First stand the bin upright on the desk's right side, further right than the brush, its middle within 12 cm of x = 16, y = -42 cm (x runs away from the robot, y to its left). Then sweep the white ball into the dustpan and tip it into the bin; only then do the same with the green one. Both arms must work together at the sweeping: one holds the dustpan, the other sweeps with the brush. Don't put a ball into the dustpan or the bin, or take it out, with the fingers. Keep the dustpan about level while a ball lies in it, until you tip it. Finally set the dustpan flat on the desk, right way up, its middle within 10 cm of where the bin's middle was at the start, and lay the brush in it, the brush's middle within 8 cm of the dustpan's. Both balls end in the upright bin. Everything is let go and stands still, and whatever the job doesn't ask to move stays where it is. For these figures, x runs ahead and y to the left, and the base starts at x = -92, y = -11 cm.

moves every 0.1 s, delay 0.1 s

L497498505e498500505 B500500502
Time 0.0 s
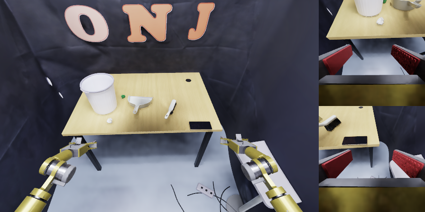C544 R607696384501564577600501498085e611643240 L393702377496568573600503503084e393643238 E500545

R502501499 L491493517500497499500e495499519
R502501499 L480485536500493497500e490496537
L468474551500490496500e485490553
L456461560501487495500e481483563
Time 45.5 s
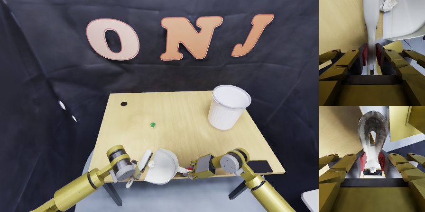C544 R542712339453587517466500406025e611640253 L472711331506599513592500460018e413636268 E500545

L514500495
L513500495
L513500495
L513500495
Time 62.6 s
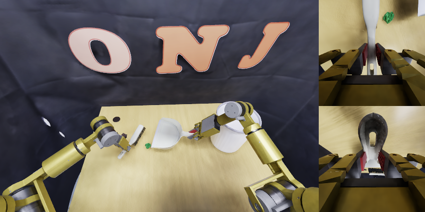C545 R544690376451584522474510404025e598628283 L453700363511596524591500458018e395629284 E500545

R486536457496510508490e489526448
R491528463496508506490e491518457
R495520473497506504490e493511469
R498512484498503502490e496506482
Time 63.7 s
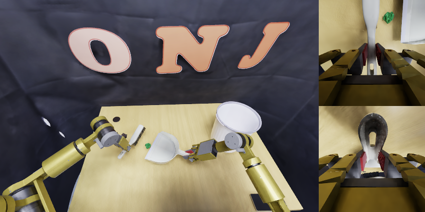C545 R538705357445580525459500409025e593640260 L453700363511596524591500458018e395629284 E500545

R501508501499500496490e513499507 L502512499497500501490
R501509501498500496490e517499509 L502512499496500502490
R503509501498499495490 L502512500497500502490
R502508501498500496490 L503512500497500501490
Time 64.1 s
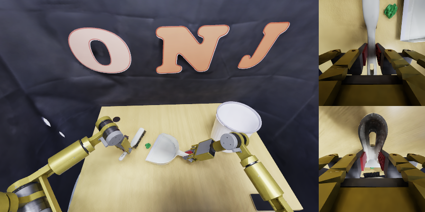C545 R539709358450583523459500409025e596639263 L453705362508598519591501458018e399627287 E500545

R501508501498500496490 L502512499496500501490
R501508501498500496490e510497510 L502511500497499502490
R500505501499499497490e514498509 L502508500
R503505500 L502505500499500501490e497494509
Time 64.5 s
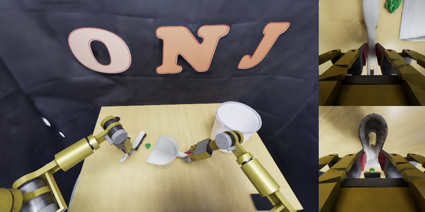C545 R538711358454586520459500409025e597638266 L454710362507599515591500458018e402625289 E500545

R501503500 L506503498e497494508
L509501497
Re509499503 L512500494
Re511499504 L513500494
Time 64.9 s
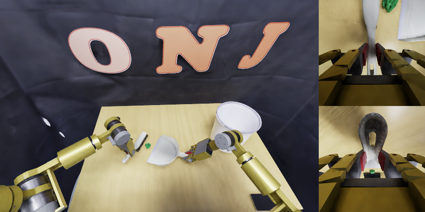C545 R539712358455587520459500409025e599638267 L457711361506599514591500458018e403624291 E500545

L513501494
L513500494
L512500494
L513500495
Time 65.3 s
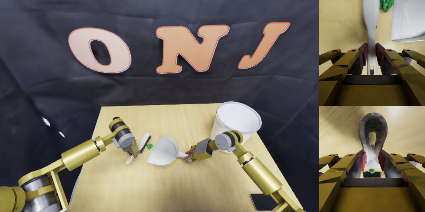C545 R539712358455587520459500409025e601637268 L463711359506599514591500458018e406624290 E500545

L513501495
Re509499503 L513501494
Re509499503 L513500494
L513500494
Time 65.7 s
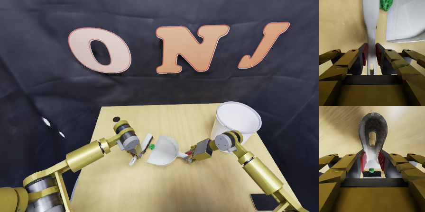C545 R539712358455587520459500409025e603637268 L467711357505599515591501459018e409624290 E500545

L513500494
L513501494
L513501494
L512500494
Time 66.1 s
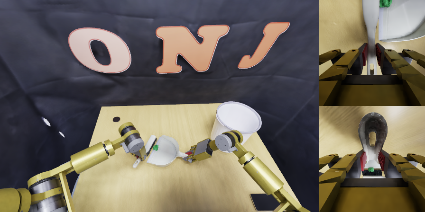C545 R539713358455587520459500409025e603637269 L473711354506599514591501458018e413624289 E500545

L513500495
L513500495
L513500494
L513500494
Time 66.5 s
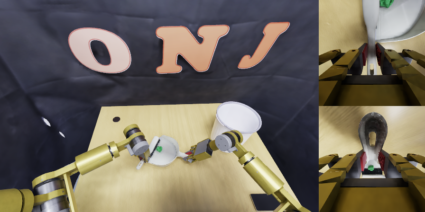C545 R539713358455587520459500409025e604637269 L478711352506599514591501458018e417623289 E500545

Re505499503 L513501494
Re505499503 L513501494
L513500494
L513500494
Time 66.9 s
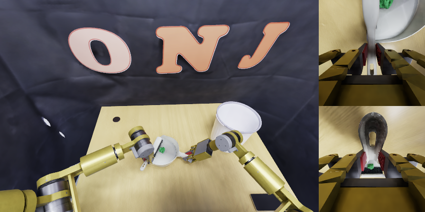C545 R539713358455587520459500409025e605637269 L484711350506599515591501458018e420623288 E500545

L503496498
L494492502
R504499498501500501490 L491492504
R509498496502500503490 L491492504
